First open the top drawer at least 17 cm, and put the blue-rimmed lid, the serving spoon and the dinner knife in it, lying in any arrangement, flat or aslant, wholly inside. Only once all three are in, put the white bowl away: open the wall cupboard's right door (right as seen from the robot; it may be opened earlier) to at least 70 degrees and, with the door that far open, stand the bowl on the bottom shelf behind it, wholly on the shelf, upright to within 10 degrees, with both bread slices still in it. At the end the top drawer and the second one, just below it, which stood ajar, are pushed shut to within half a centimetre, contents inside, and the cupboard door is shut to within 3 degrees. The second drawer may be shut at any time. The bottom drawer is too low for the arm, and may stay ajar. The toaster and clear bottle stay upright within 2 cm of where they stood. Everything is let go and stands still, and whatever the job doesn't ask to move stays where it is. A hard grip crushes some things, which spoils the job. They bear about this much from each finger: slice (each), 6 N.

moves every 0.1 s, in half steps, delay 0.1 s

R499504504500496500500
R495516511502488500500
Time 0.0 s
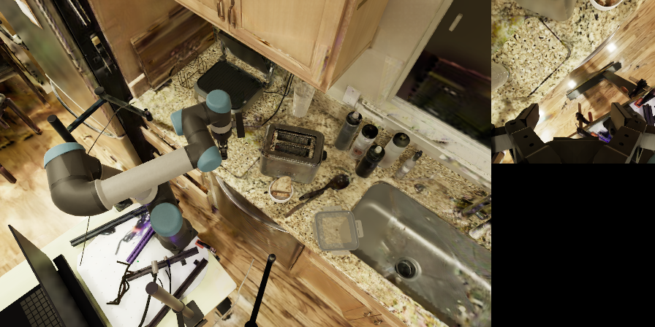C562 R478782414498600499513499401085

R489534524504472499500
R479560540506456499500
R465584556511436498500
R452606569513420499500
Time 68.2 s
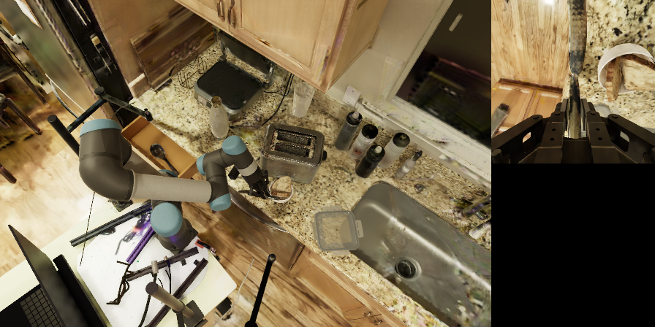C562 R520818383543585471548506588015

R426544660535512491490
R410546665536514494490
R395548667538514496490
R381550668539516498490
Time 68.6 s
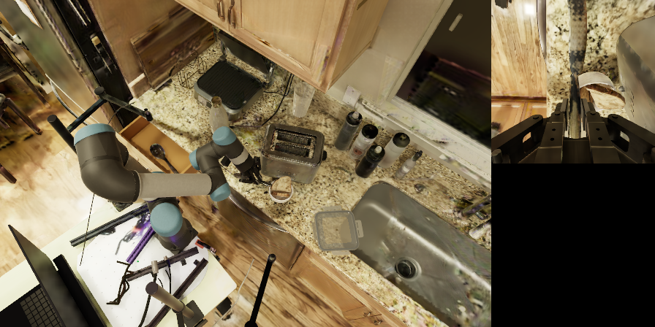C562 R512823402546587480552492585015

R365552665539518498490
R350552659541518501490
R335554652540520505490
R323554641539520507490
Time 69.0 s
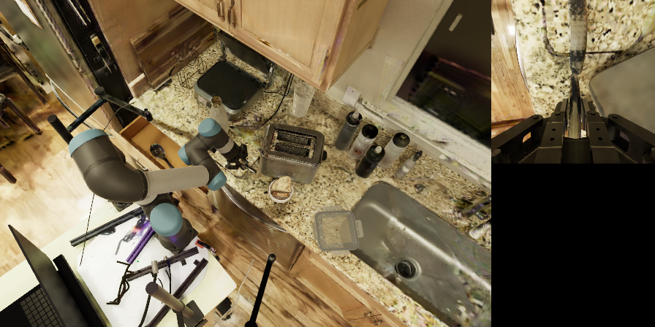C562 R497829422546589492558478579015

R311554630539520509490
R302554616536520512490
R296554600534520514490
R293552585533520516490
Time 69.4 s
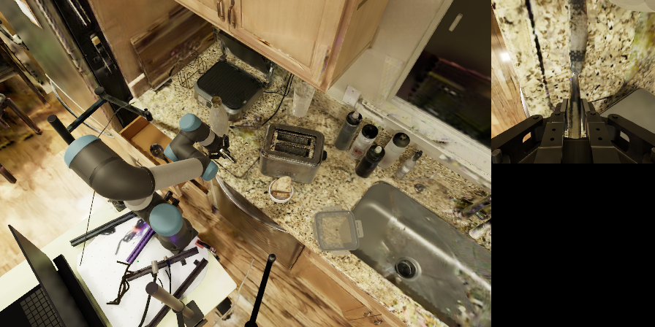C562 R475835438543590503565467569015

R290552570531522517490
R291550554529522517490
R295548539527522518490
R300546523522520519490
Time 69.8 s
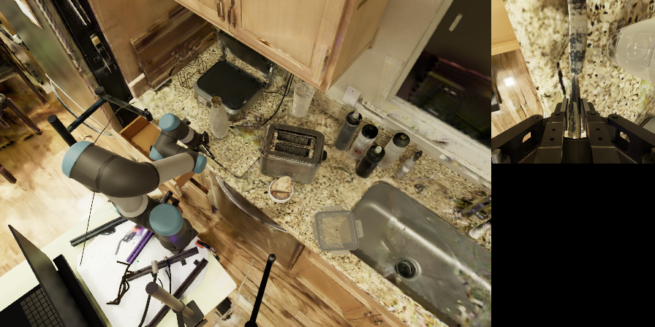C562 R450840448538592512572463558015

R309544511520520519490
R318542501518518518490
R330540491517518518490
R344536484515516518490
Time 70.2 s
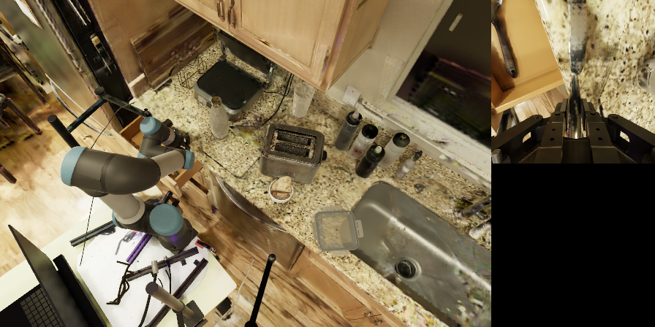C562 R427845450532593518580463548015

R359534479511516517490
R374530476509514514490
R393526474508512512490
R411522476506510510490
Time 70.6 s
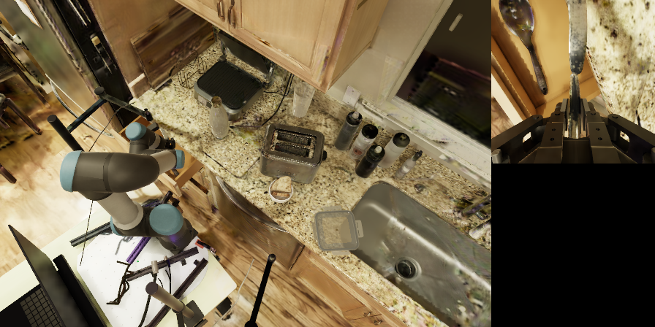C562 R410849448527594521585466541015

R431518479504508509490
R450514485503506507490
R468510489
R481508494
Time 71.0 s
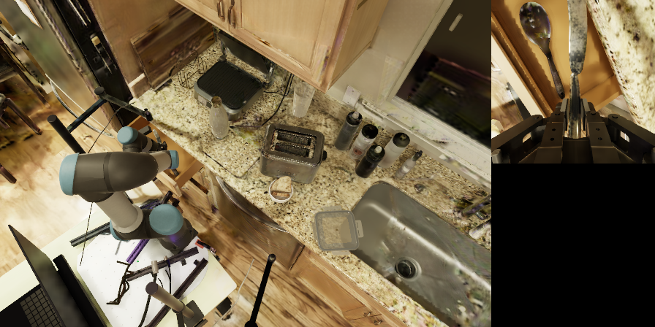C562 R401851446525594522587468537015

R491506496
R497504497
R498504500
hold
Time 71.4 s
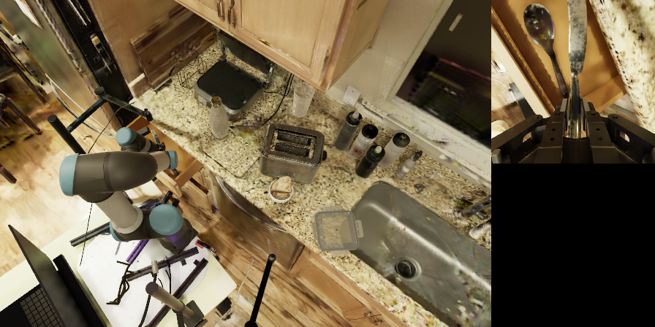C562 R399852445524594522588469536015

hold
hold
hold
R503508507
R505530522496498499490
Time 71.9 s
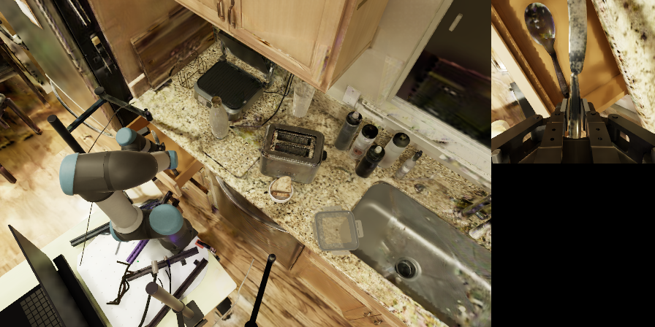C562 R399852445524595522588469536015

R513564544494496499490
R523606564490494500490
R532648577485492501490
R540684578484490500490
